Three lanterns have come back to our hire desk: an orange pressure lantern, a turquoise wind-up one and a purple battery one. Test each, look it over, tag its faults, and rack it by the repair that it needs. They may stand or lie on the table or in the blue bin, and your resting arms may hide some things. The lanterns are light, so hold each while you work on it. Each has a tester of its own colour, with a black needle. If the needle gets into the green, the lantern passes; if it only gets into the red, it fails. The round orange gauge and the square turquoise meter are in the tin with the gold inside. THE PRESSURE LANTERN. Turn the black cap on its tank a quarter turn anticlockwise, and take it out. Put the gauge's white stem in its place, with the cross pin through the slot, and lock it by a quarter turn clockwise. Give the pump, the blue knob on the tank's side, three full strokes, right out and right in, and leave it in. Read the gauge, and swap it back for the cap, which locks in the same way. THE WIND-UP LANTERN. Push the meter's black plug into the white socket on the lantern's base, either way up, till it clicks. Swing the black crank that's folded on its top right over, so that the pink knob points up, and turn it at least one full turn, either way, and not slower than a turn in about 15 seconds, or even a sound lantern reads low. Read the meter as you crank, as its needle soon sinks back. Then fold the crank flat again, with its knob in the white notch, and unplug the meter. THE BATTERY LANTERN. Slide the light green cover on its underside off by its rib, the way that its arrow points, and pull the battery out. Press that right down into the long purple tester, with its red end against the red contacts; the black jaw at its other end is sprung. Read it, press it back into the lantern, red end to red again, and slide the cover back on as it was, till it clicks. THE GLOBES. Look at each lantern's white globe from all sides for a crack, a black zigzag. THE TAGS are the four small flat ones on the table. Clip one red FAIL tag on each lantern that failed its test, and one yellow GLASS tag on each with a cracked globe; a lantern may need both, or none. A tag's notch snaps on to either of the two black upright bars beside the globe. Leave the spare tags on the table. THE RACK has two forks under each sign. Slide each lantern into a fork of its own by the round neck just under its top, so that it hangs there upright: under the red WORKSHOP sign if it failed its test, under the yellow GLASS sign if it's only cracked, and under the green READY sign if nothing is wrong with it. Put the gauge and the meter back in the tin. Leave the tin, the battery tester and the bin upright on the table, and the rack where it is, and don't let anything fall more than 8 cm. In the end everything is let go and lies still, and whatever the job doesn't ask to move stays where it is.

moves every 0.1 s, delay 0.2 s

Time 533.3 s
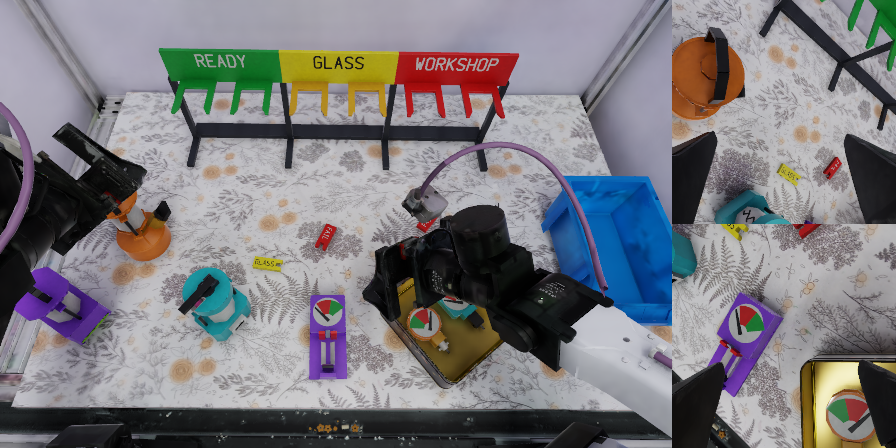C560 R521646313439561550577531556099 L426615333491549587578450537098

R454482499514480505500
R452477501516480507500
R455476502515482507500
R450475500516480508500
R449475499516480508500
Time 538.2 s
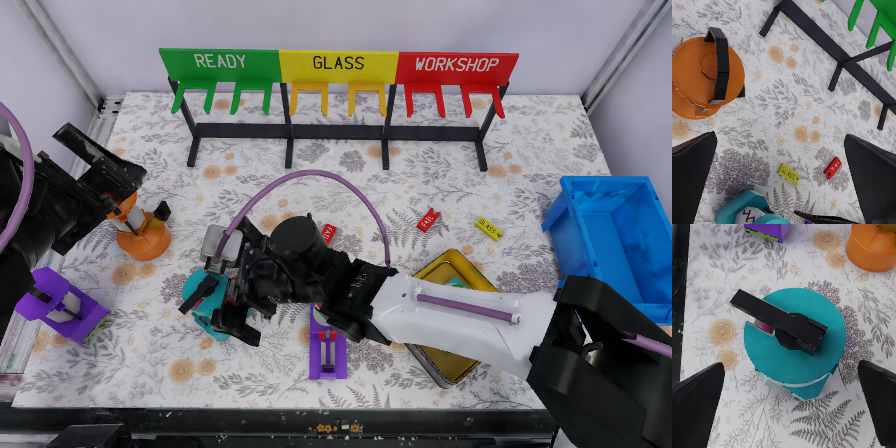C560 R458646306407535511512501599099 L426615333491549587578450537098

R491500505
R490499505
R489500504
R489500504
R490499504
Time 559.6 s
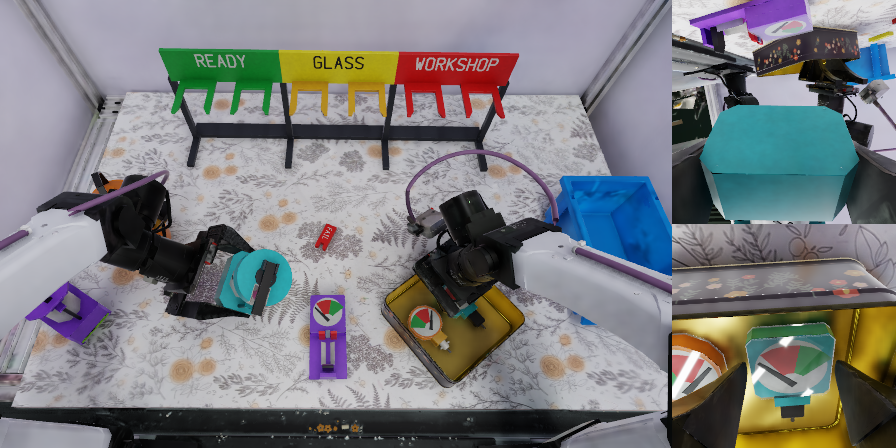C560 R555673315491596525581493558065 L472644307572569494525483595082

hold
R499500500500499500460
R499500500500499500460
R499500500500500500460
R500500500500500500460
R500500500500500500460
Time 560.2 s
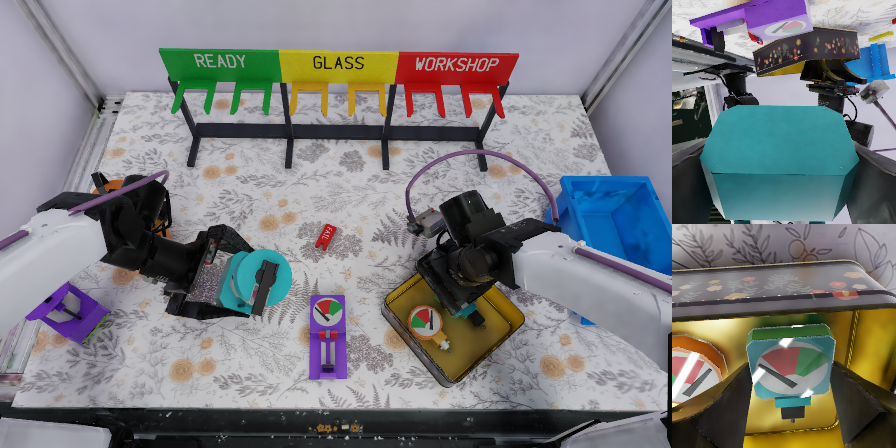C560 R555673315491596525581493558056 L472644307572569494525483595082

R498485498 L502495506504500501490
R496471496 L503489513509499503490
R495456498500501501490 L504484520513497504490
R493442501502502502490 L505481523517496505490
R492437505504504503490 L505480523519496505490
R488445507504511505490 L505475528523494505490
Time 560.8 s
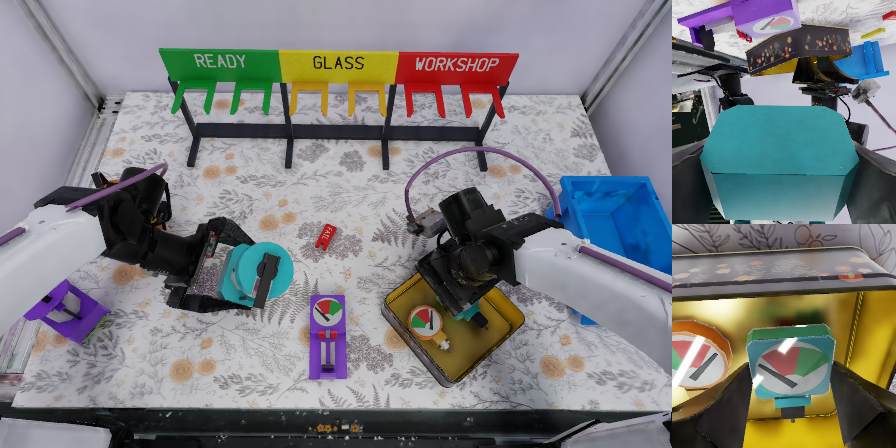C560 R555669314492597523581493558056 L473642310572569497524479595082

R484456508504517507490 L505471534526492505490
R480466511504522510490 L505468538529491504490
R477470515505524512490 L506465541531489503490
R476472519506526513490 L506464543532488501490
R475472521506527514490 L506462545532487500490
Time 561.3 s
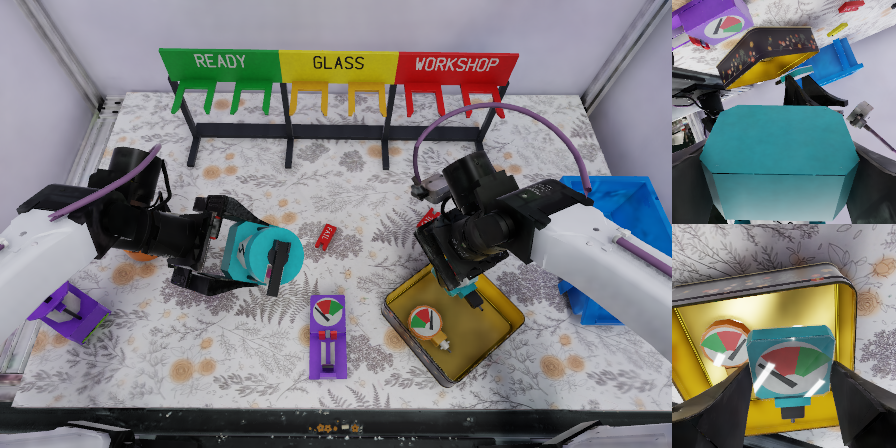C560 R550654319488595530588496547056 L475635318570570516519460590082

R475474523506527514490 L506462545532486498490
R475474526507527515490 L505463544532486497490
R474473528508527516490 L505463542532485495490
R473471529509527517490 L504463541531485493490
R472470530509526518490 L504461541532485491490
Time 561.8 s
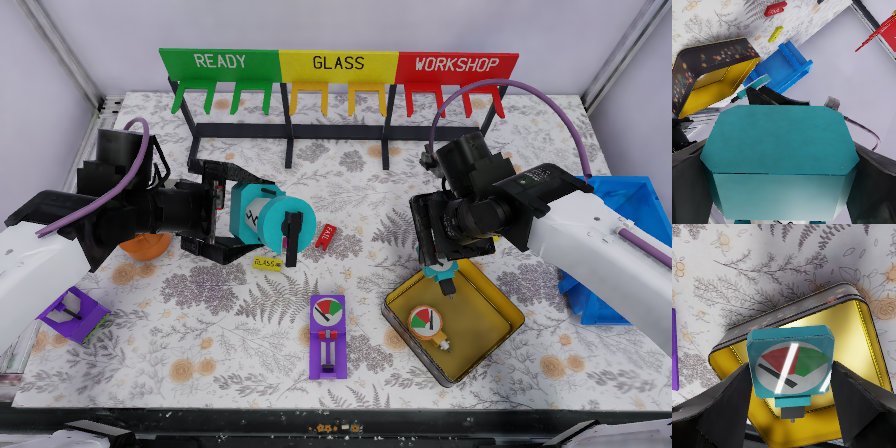C560 R542649324485592537598508520056 L478625330568560542509436576082

R472470531509526518490 L504456541533485490490
R472469532509526519490 L502461532528487492490
R473469532509525520490 L500467523522490494490
R473468532509525521490 L498475516516492496490
R472466532509525521490 L497482512512493497490
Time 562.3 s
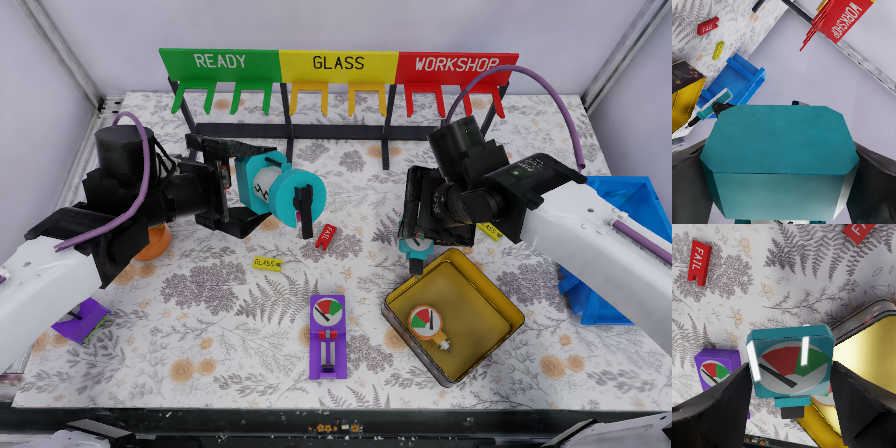C560 R534644331481587546597524493056 L480618340566543561496420560082

R471465532509524522490 L497486509510494498490
R471464533509524523490 L497488508509494499490
R472464532508523524490 L498488507509495499490
R473463533508523524490 L499485506509496499490
R472462533508522525490 L499483505509498498490
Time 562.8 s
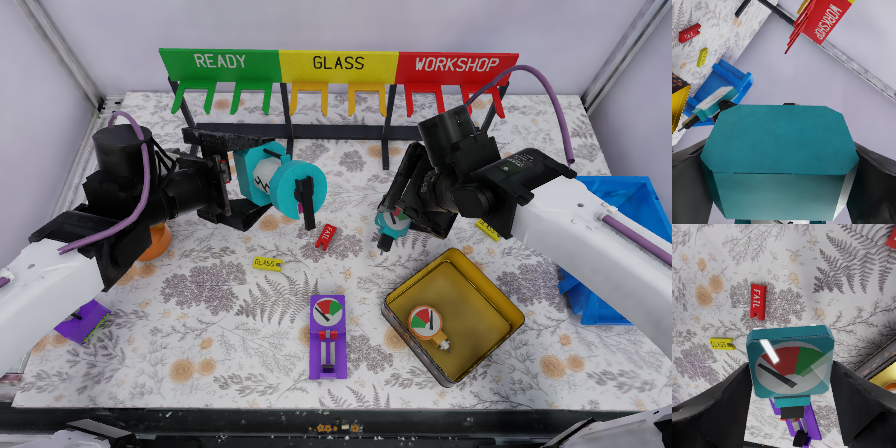C560 R526639338477581554585544470056 L480617342565539566493418556082

R471461533508522525490 L499484503507499498490
R471460532508521526490 L500487501505500499490
R471459533508521527490 L500494500
R472458532508521527490
R472457533508520528490
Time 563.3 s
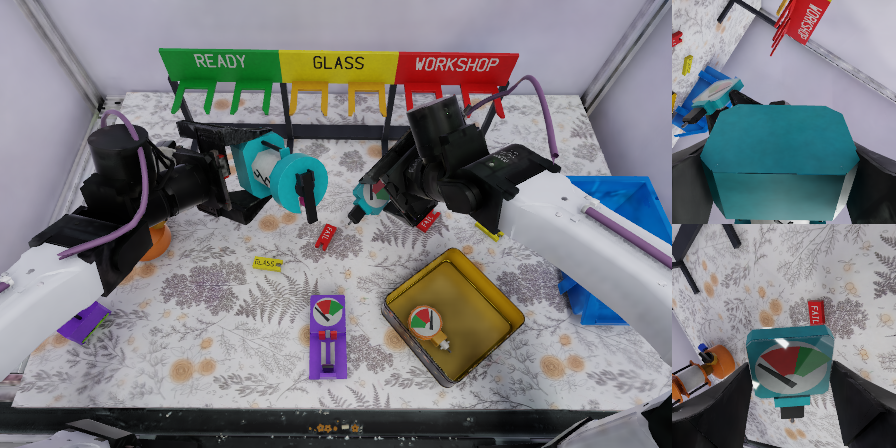C560 R519634346473574561564561453056 L480613344563533570490414549082

R472456532508520528490
R473456530508518528490
R478459525508515523490
R479460518508511519490
R480461513507509514490
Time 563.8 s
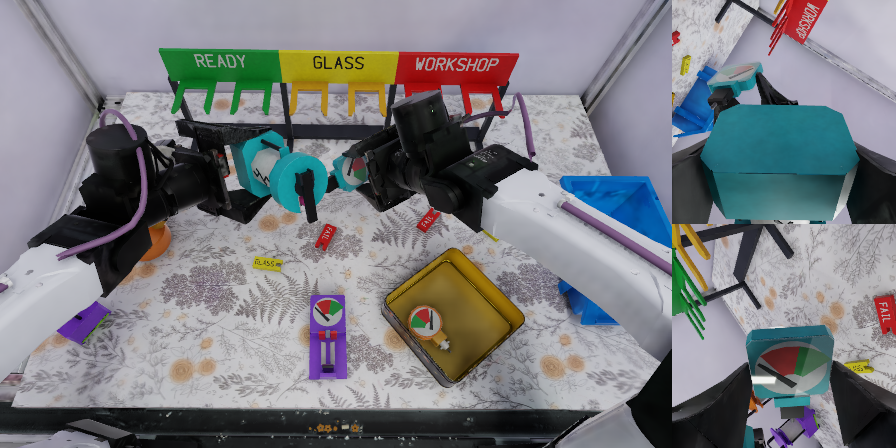C560 R511630353469567568536574443056 L480613344563532571490413549082

R480462510507507512490
R482464509507506510490
R485469508507506509490
R488471508507506508490
R487471508507505508490
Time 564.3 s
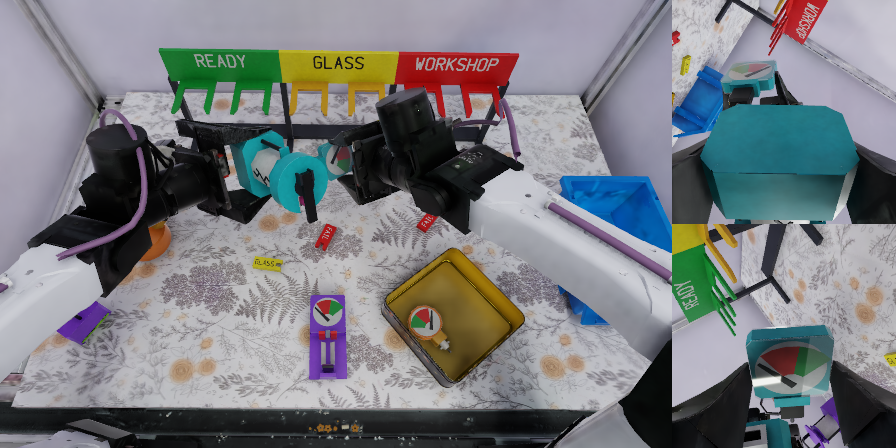C560 R504626354467563571523578442056 L480613344563532571490413549082

R487470508507505508490
R489470509507504508490
R491471510507504507490
R494471510507504506490
R494472510507503506490
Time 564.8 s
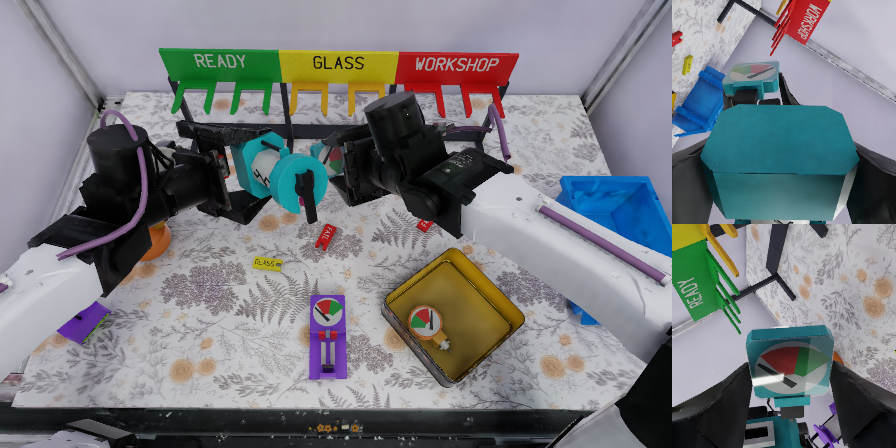C560 R502625354467562571519578441056 L480613344563533570490414550082

R494472509507503505490
R494472509507503505490
R495475508507502505490
R497483505505501503490
R500493502
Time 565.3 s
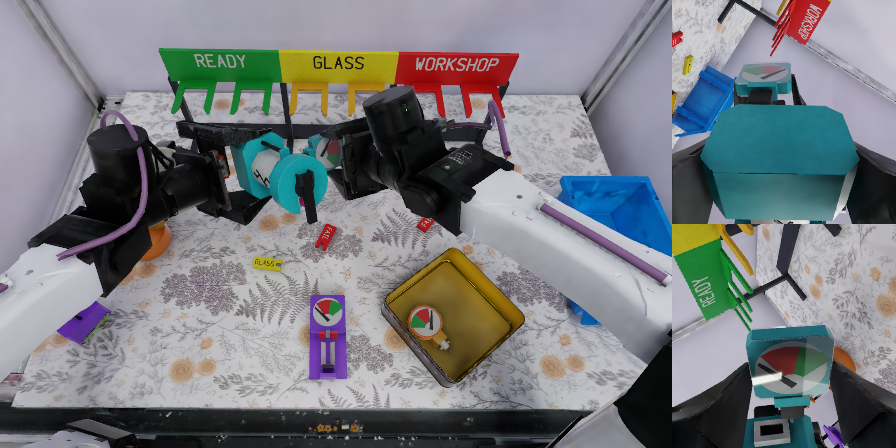C560 R501621355467559574516581443056 L480613344563533570490414550082

R501497500
R501498499
R500498499
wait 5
R504499502
R506499505
R508499506
R506499505
R507502506
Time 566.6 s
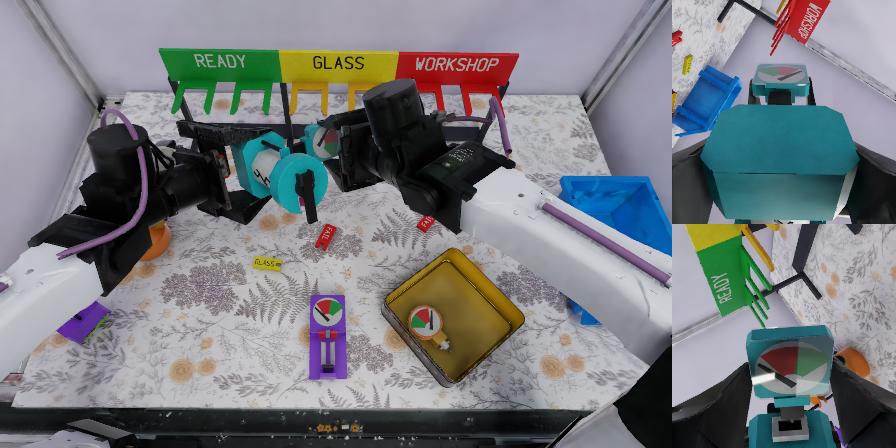C560 R500618357466555576514583446056 L480613344563533570490414550082

R509502507
R509503508
R509504507
R506505505
R503505503
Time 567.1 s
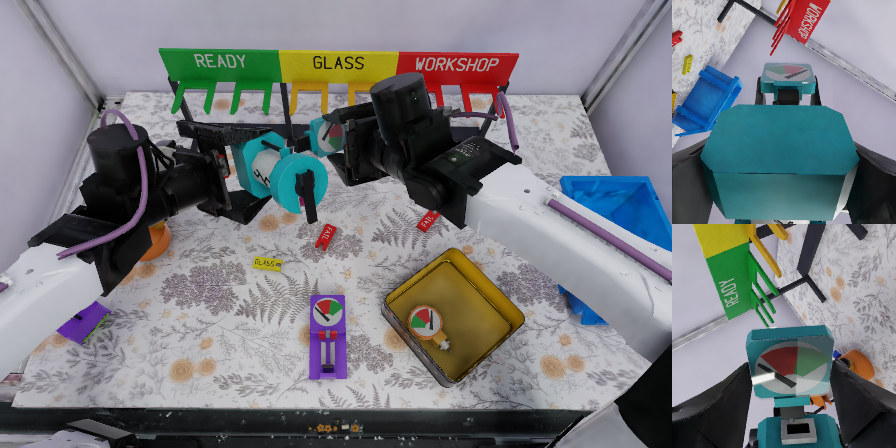C560 R502617359467555577513583446056 L480613344563533570490414550082

R501506502
R502505502
R502506502
R502507502
R502507502
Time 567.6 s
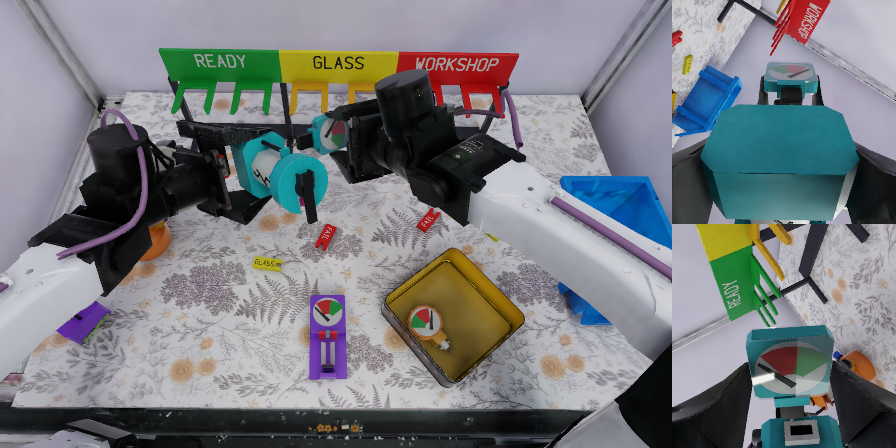C560 R503617359466555577513583446056 L480613344563533570490414550082

R501506501
R500506501
R499505500
R500503500
hold
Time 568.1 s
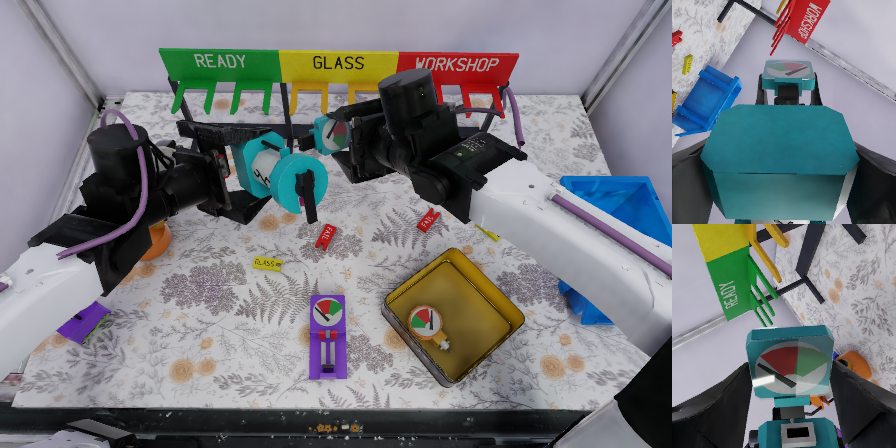C560 R503618360466555576514583446056 L480613344563533570490414550082

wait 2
R496499497499499501490
R492499496499498502490
R490498494498496502490
R490498495498497502490
R491498494498498502490
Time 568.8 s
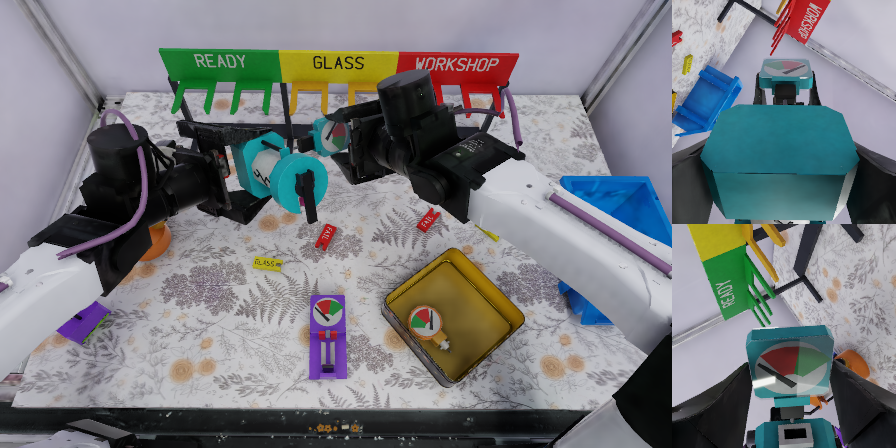C560 R503618360465556575515583446056 L480613344563533570490414550082

R491500493
R490502490
R489501489
R490502490
R494501492
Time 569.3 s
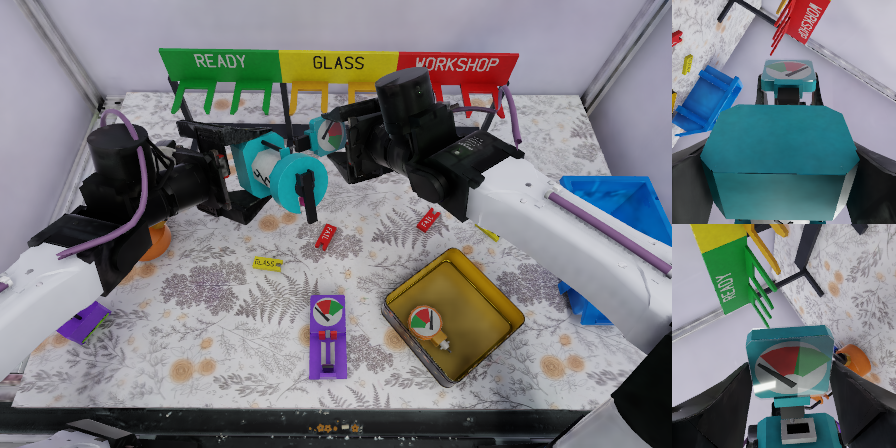C560 R501618359462555574515583446056 L480613344563533570490414550082

R497502495
R498502495
R498502495
R498502496
R499501496
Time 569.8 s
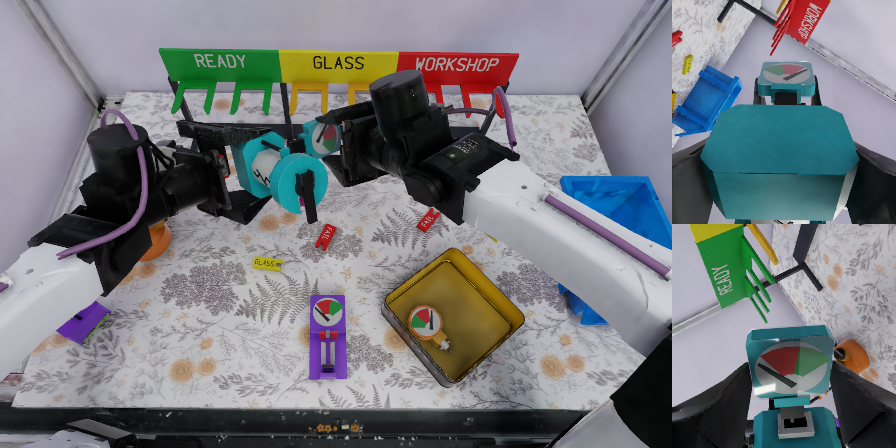C560 R500618358462555574515583446056 L480613344563533570490414550082

R500501497
R501501498
hold
hold
hold
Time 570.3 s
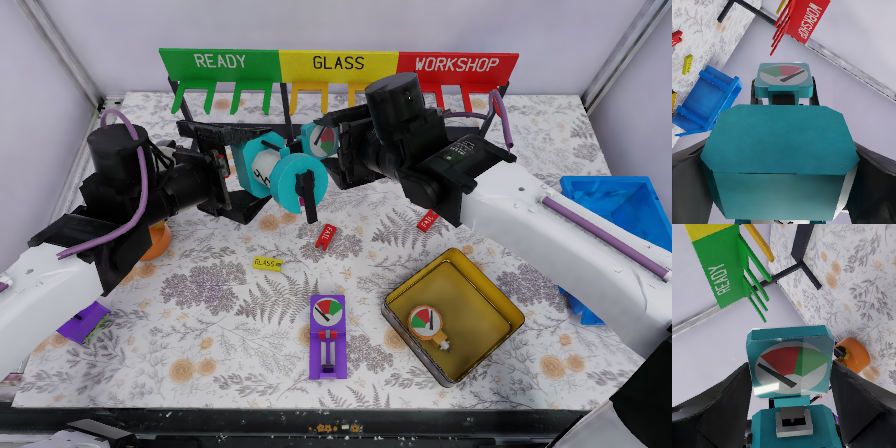C560 R499618357462556573514582444056 L480613344563533570490414550082

hold
R504500502
R506500505
R508500507
R508500506
R508500507
R508499508
R508500509
R508500509
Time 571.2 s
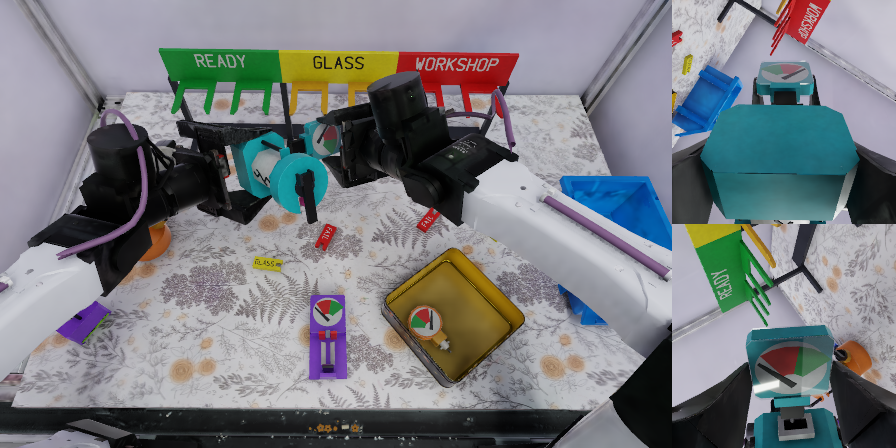C560 R500618358463556574513582444056 L480613344563533570490414550082

R505499507
R502499505501497499490
R500499504501497499490
R499499503501497499490
R499499503501497500490
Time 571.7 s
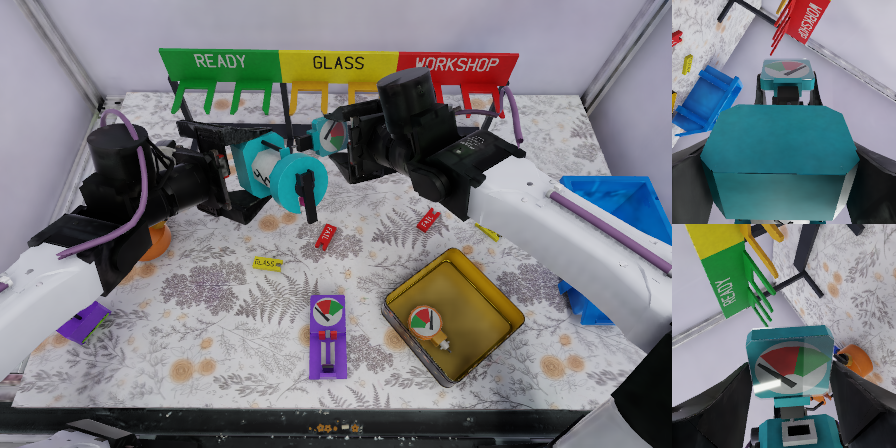C560 R503618359464557574513582444056 L480613344563533570490414550082

R500499504
R500499504
R500499504
R499499504
R498499503
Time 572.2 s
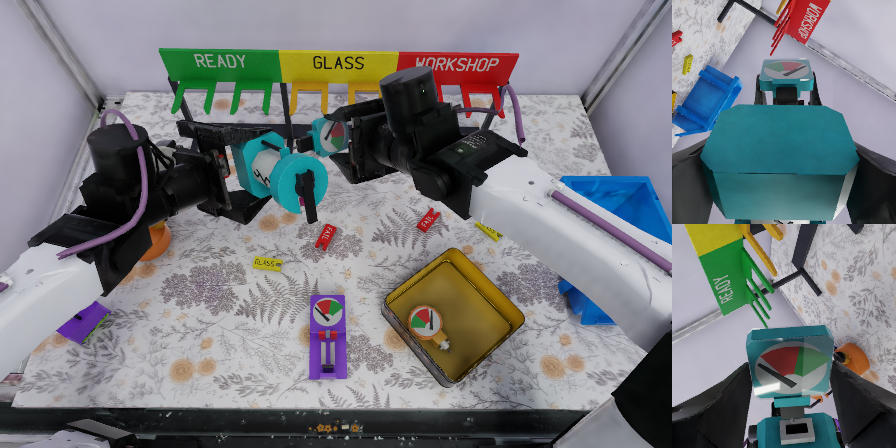C560 R503618359462557573514582444056 L480613344563533570490414550082

R498498502
R499497502
R499496502
R500497502
R500498501
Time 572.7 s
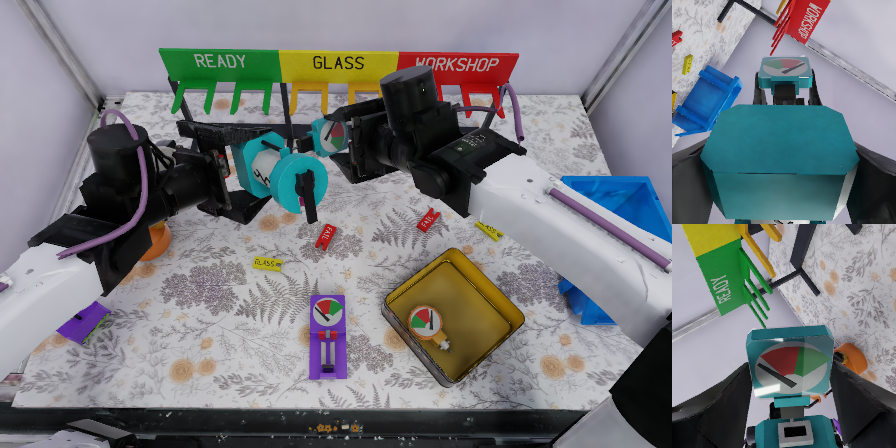C560 R503619360462557573515582444056 L480613344563533570490414550082

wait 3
R497502497
R495502494
R493502492
R495502494
R494502492
R493502490
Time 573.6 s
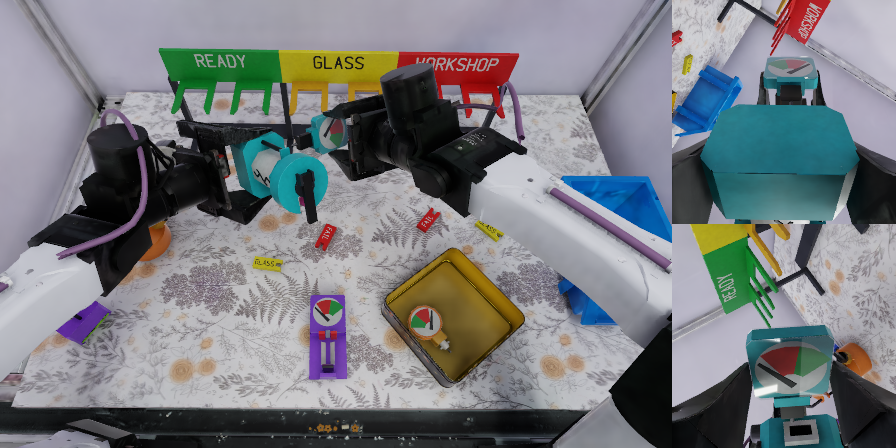C560 R502618360461556574515583445056 L480613344563533570490414550082

R492503489
R493503489
R495503490
R498503493
R501503494
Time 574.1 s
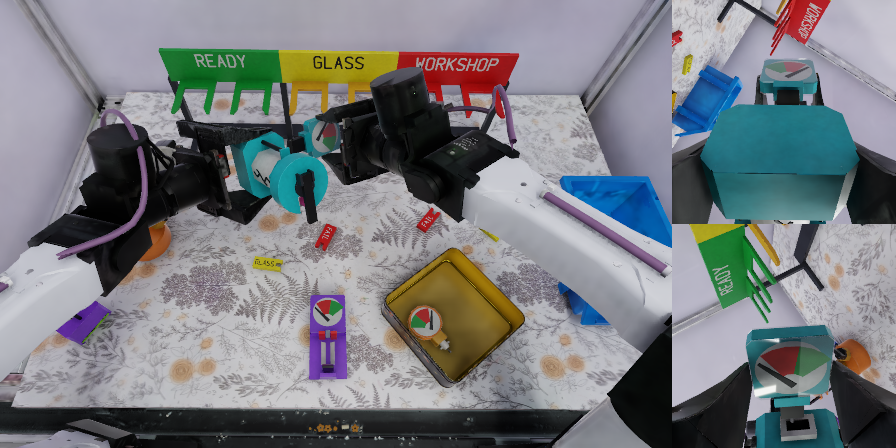C560 R499617358461555573515583446056 L480613344563533570490414550082

R501503494
R501503494
R501503494
R501503494
R501500495
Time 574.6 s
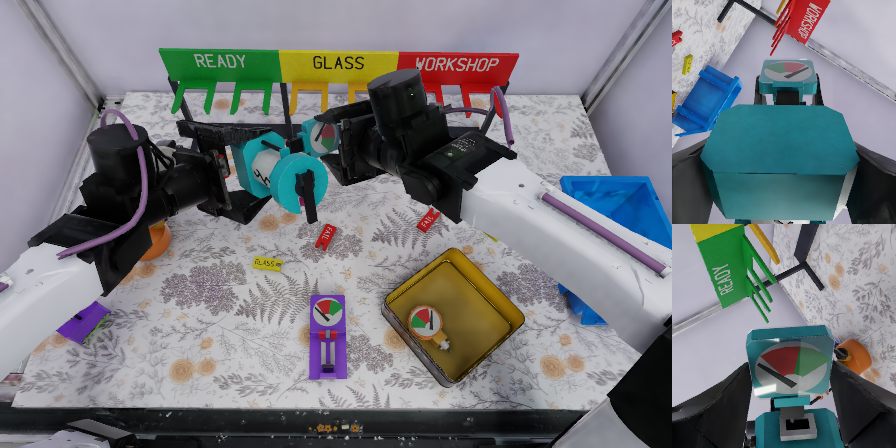C560 R499618358462556574515582445056 L480613344563533570490414550082

R500496496
R500493497
R500494497
R500496498
hold
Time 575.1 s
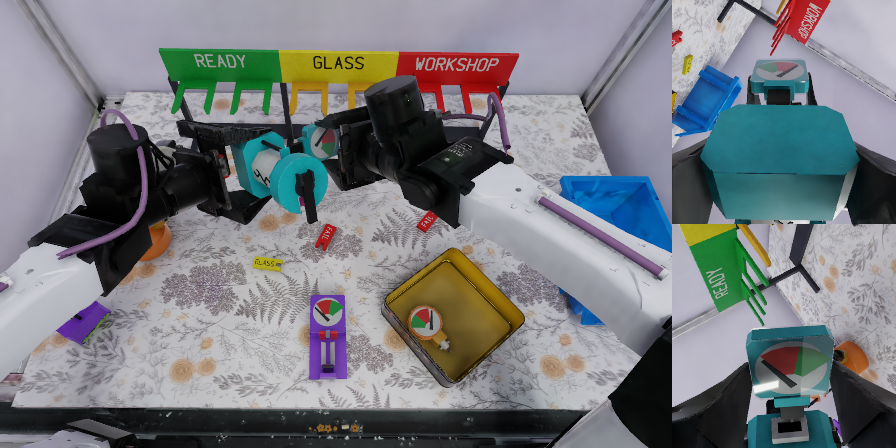C560 R499619357463556574514582445056 L480613344563533570490414550082

R500503500
R500504500
R500504500
R500504500
R500503500
R500503501
R500503501
R500503501
R500503500
R500502500
R500502501
R500502500
R499503499
R498503498
R498503498
R498503498
R498503499
R498503498
R498503499
R499503499
hold
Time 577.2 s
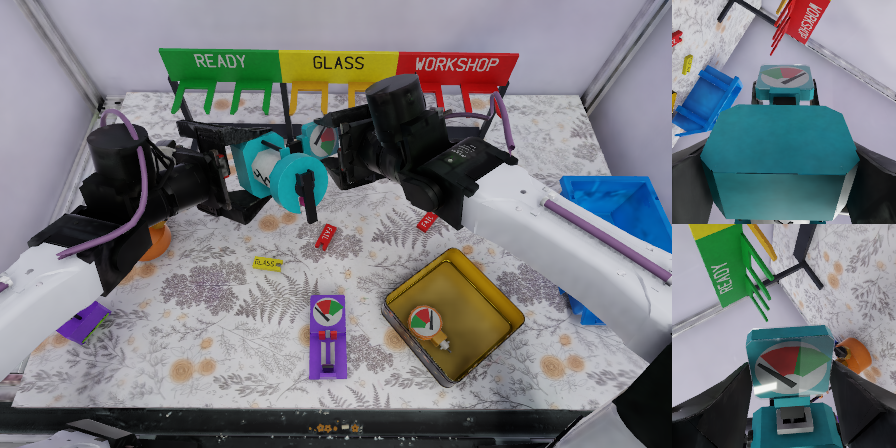C560 R499618356462555574514583445056 L480613344563533570490414550082

hold
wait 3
R498500499499499500490
R495500497
R495500497
R494499497
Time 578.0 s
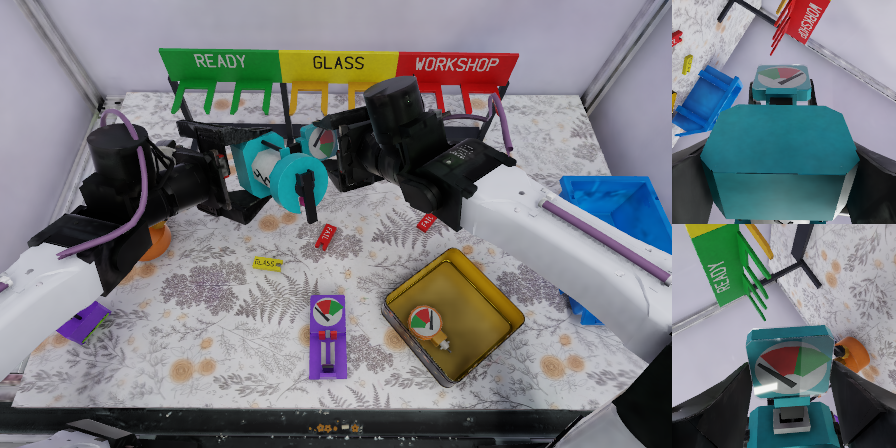C560 R499618356462556574515582445056 L480613344563533570490414550082

R495499498500499500490
R495499498
R495499498
R493497496
R491495495500500500490
R491495495
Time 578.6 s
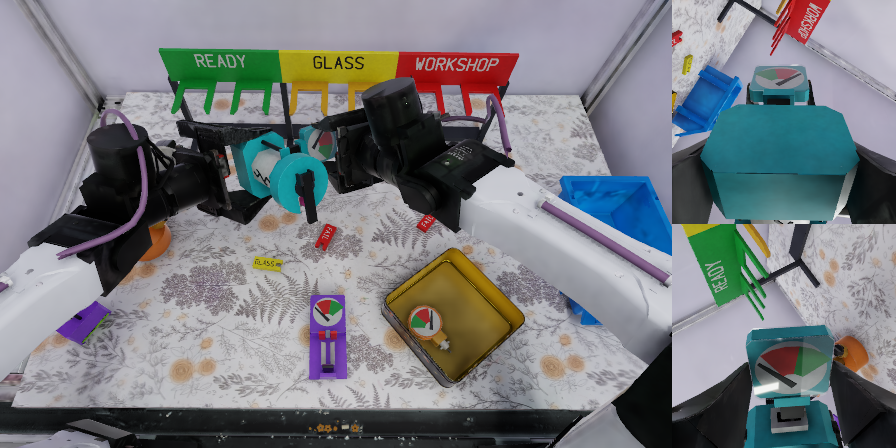C560 R498619355462556573515582445056 L480613344563533570490414550082

R492495496
R492493497
R492493497
R492493497
R492493497501498501490
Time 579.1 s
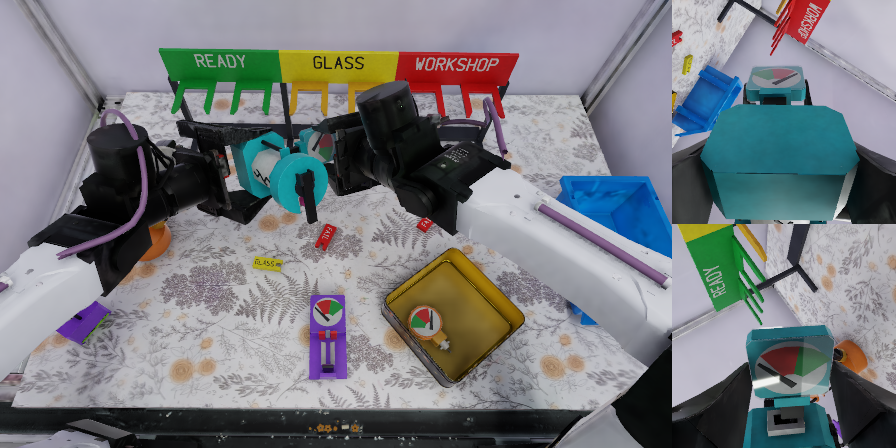C560 R498619355465557574514581444056 L480613344563533570490414550082

R492493497501498501490
R492493498501498502490
R493493498501497502490
R493493498501497502490
R493494498501497502490
R494494498501497502490
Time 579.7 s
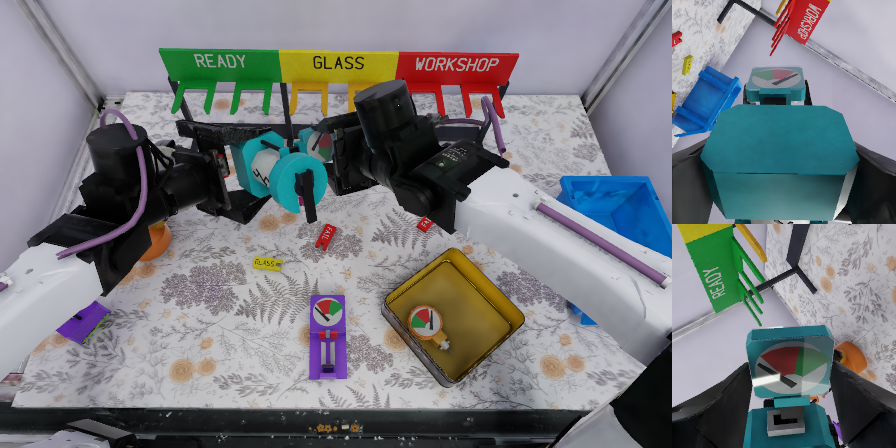C560 R498619355466558574515581444056 L480613344563533570490414550082

R494494498501497503490
R494494498501498503490
R494494498501498503490
R494494498501498502490
R494494498501498502490
R491493495501498502490
R488492493501498502490
R482490489501496503490
R477488486501494505490 L502501499
R473486482501492506490 L503502499
R468484478501490507490 L504503498
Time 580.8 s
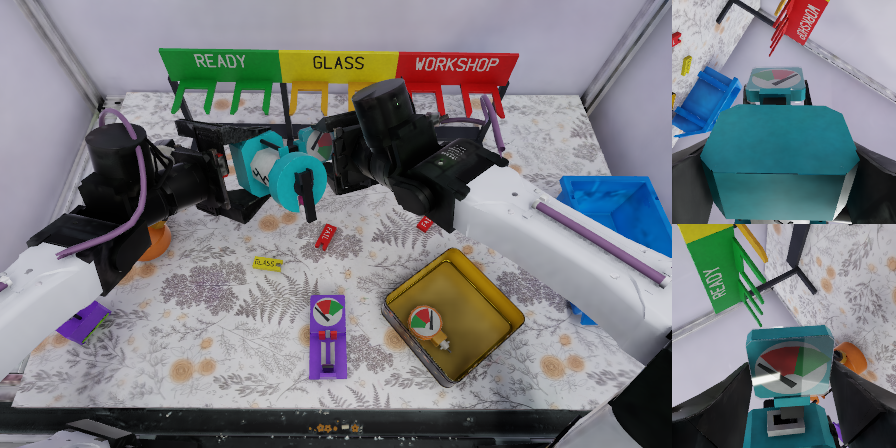C560 R498619355467558574515581444056 L479613344563533570490414549082

R465482475501488508490 L505503498499502500490
R461481473501486509490 L506504498
R461481473500486510490 L506504498
R462481473500486510490 L506504498
R467483477500488508490 L505503498
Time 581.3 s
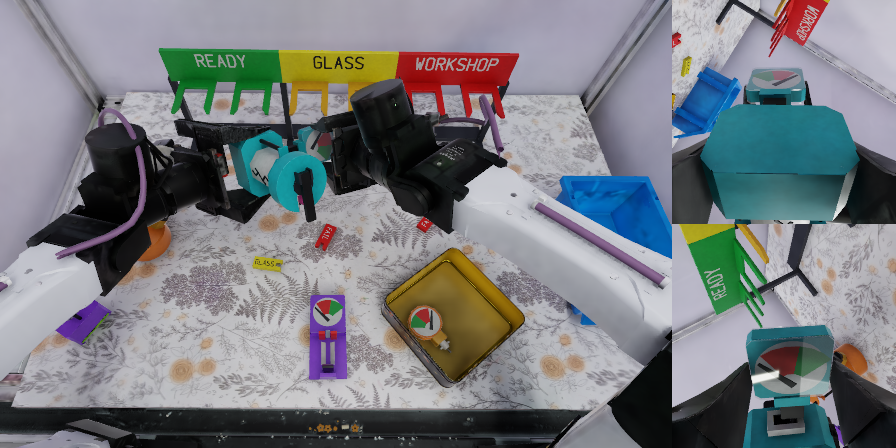C560 R498619355468558575515581444056 L479613344563533571490414549082

R470485479500490507490 L504502498
R473487481500491506490 L504502498
R474487482500492506490 L504502498499501500490
R476488483500492506490 L504502498
R478490485500493505490 L503501498
R481491487500494505490 L503501499
R483492488500495504490 L503501499
R485493489500496504490 L502501499
R485493489500496504490 L502501499
R484493489500496504490 L502501499
R484493489500496504490 L502501499
R484493489500496504490 L502501499
R484493489500496504490 L502501499
R485493489500496504490 L502501499
R485493489500496504490 L503501498
R484493489500496504490 L503501498
R492493495500496503490 L502501498500501500490
R500494500500497502490 L502500499
R500493501500497502490 L502501499
R499492501500497502490 L502501499
R499491501500497502490 L502501498
R499491501500497502490 L502502498
R499491500500498502490 L502504498
R498491500500498502490 L502504498
R498490500500498502490 L502505497
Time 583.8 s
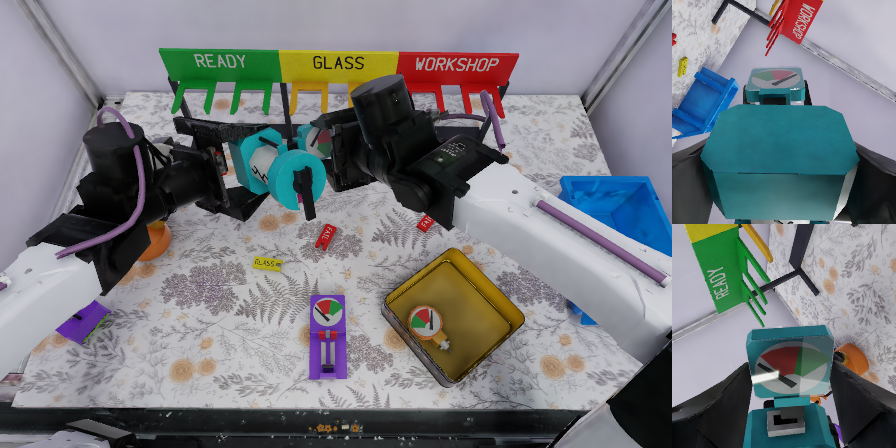C560 R498618356467558575516582444056 L479612345563531571489413548082

R498489500500498503490 L502505497
R497489500500498503490 L502505497
R497489499500498503490 L502506497
R496494498500498503490 L502506497
R496497496501498503490 L502506497497500501490
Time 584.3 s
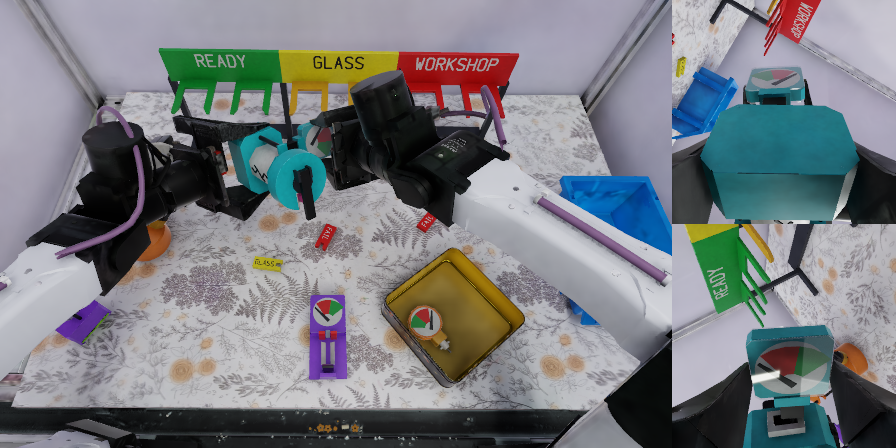C560 R498617356467558574516581444056 L479612345563531571489412547082

R492499493501498504490 L502506497497500501490
R488501490501498504490 L502507497497500501490
R483499486501496505490 L502507497497501501490
R478496482500494506490 L504508496497501501490
R474494478500492506490 L505508496496502500490
R470492475500490507490 L506508495496502500490
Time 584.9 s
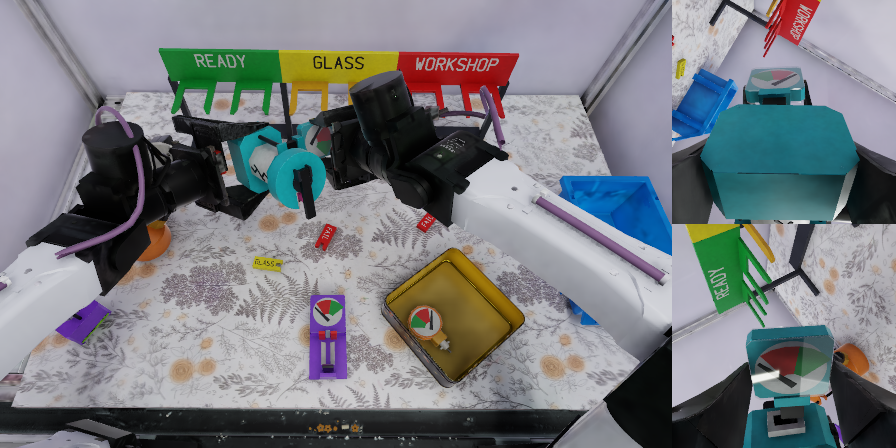C560 R498617356467558575516581444056 L479612345562531572489412547082

R466490472500488508490 L507509495496503501490
R462488469500487509490 L507509495496503501490
R463488469500486509490 L507509495496503501490
R463488470499487509490 L508509495496503500490
R468490473499488508490 L507508495497503500490
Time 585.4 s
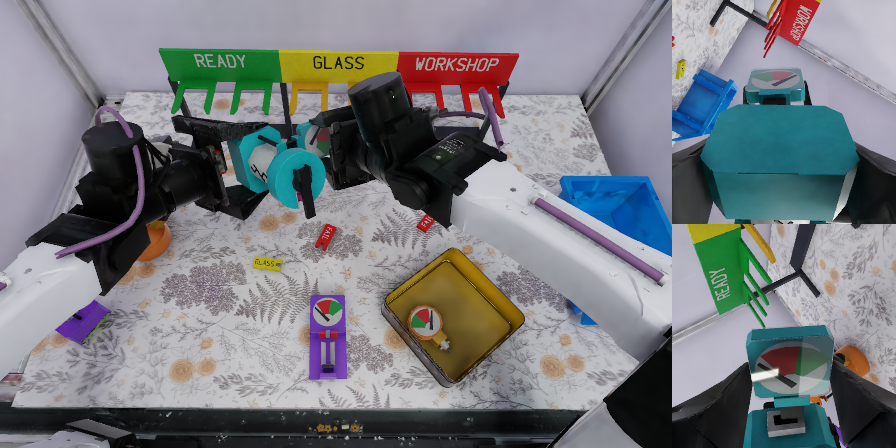C560 R497617356468558575516582444056 L479612345562531572489412547082

R472492476499490507490 L506508495497502500490
R475494478499492507490 L506507495497502500490
R475494479499492506490 L505507495497502500490
R477495480499493506490 L505507496497502500490
R480496482499494505490 L505507496497502500490
R482497483499495505490 L504506496497502500490
R484498485499495504490 L504506496497502500490
R486499486499496504490 L504506496497502500490
R486499486499496504490 L504506496497502500490
R486499486499496504490 L504506496497502500490
R486499486499496504490 L504506496497502500490
R486499486499496504490 L504506496497502500490
R486499486499496504490 L504506496497502500490
R486499486499496504490 L504506496497502500490
R486499486499496504490 L504506496497502500490
R486499486499496504490 L504506496497502500490
R493500492499496503490 L504506496497502500490
R501501497499496503490 L504506496497502500490
R501500498499496503490 L504506496497502500490
R500498498499496503490 L504505496497502500490
R500497498499497503490 L504506496497501500490
R500496499500497503490 L503506496497501501490
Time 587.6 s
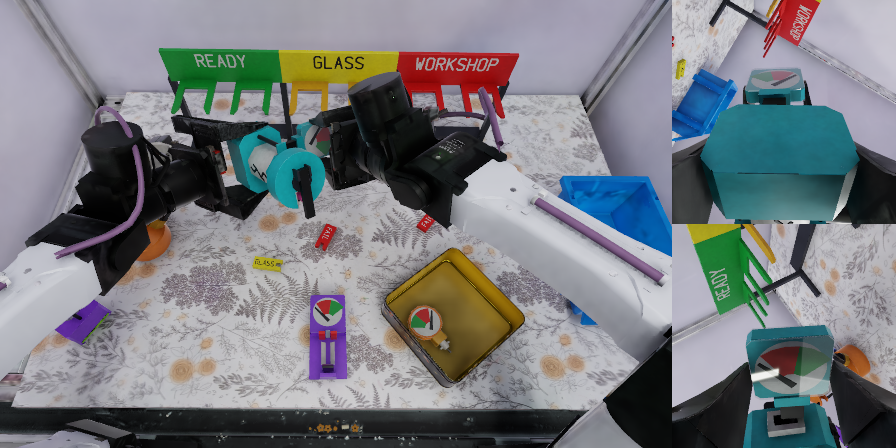C560 R497617356468558575516582444056 L479612345562531572489412547082

R500494499500498502490 L503506496497501501490
R499493499500498502490 L503506496497501501490
R499491499500498502490 L503506496497501501490
R499490499500498502490 L503506496497501501490
R498490499500498502490 L503506496497501501490
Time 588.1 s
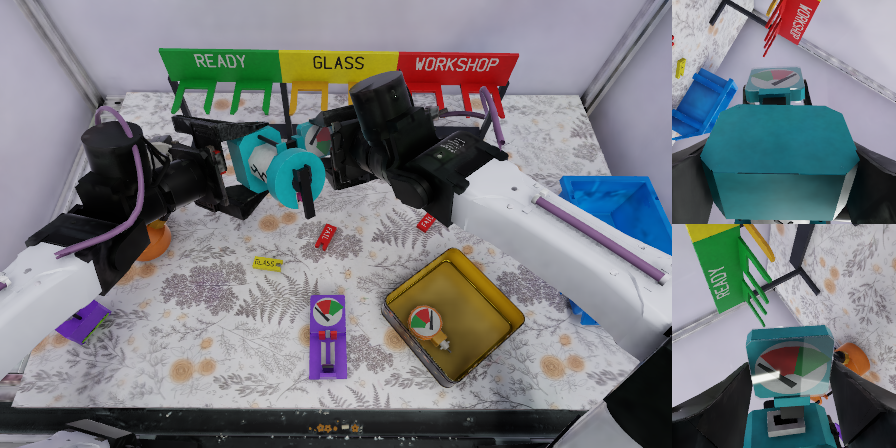C560 R497617356467558575516581444056 L479612345563530572489412547082

R498490499500498503490 L503507496497501501490
R497495497501498503490 L503507496497501501490
R497498496501498503490 L503507497497501501490
R493500492501498503490 L503507496497501501490
R489502489501498503490 L503507496497501501490
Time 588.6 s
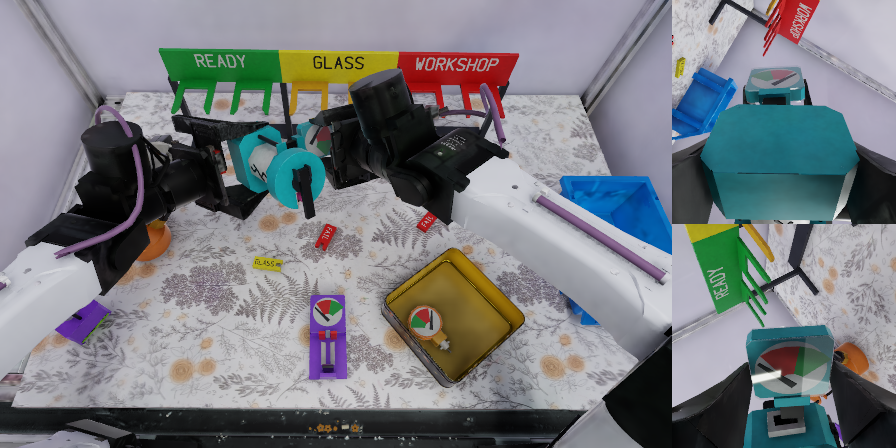C560 R498617356467558574516581443056 L479611345563530572489412547082

R484499485501496504490 L504508496497501501490
R479497481500494505490 L505508496497502501490
R475494477500492506490 L506508495497502500490
R471493474500490507490 L507508495497503500490
R467491471500488508490 L508509495496503500490
R463489468499486508490 L508509494496503500490
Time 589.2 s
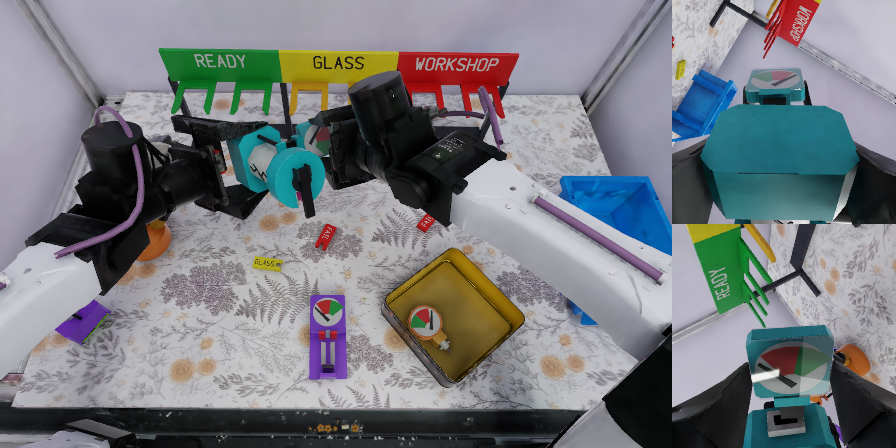C560 R497617356468558575516581444056 L479612345562531572489412547082

R464489468499486508490 L508509494496503500490
R464489468499486508490 L508509494496503500490
R469491472499489507490 L508509494497503501490
R473493475499490506490 L507508495497503501490
R476494477499492506490 L506508495497503500490
R476495478499492506490 L506507495497503500490
R478496479499493505490 L506507495497502500490
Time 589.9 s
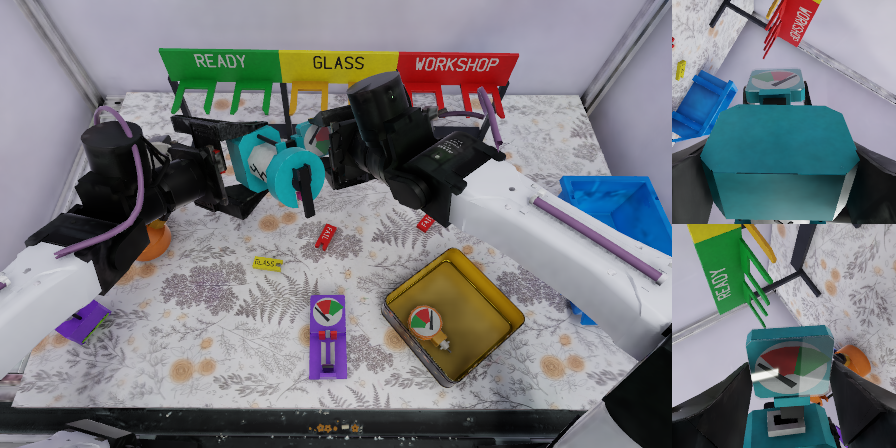C560 R497617356468557575516582444056 L479612345562531572489412547082

R481497481499494505490 L506507495497502500490
R483498482499495504490 L505507495497502500490
R485499484499495504490 L505506495497502500490
R487499485499496503490 L505506495497502500490
R487500485499496503490 L505506495497502500490
R487499485499496503490 L505506495497502500490
R487499485499496503490 L505506495497502500490
R487500485499496503490 L505506495497502500490
R487499485499496503490 L505506495497502500490
R487500485499496503490 L505506495497502500490
R487500485499496503490 L505506495497502500490
R487499485499496503490 L505506495497502500490
R493503489499496503490 L505506495497502500490
R498505492499496503490 L505506495497502500490
R501507494499496503490 L505506495497502500490
R504509495499496502490 L505506495497502500490
R507508496498497502490 L505505494498503500490
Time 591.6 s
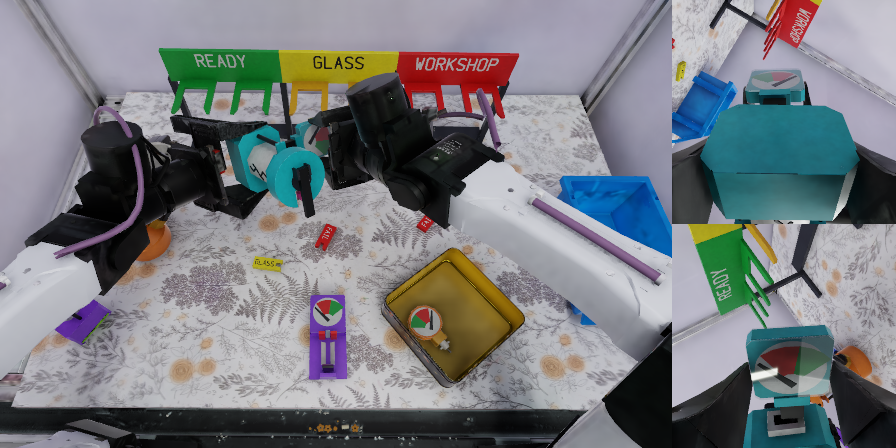C560 R497617356468557576515582445056 L478612345561531572489413547082

R510508497498497501490 L506504495498503500490
R512508498 L506503495498503500490
R512507497 L506503495498503500490
R512507497 L505503495
R513503499 L505503495
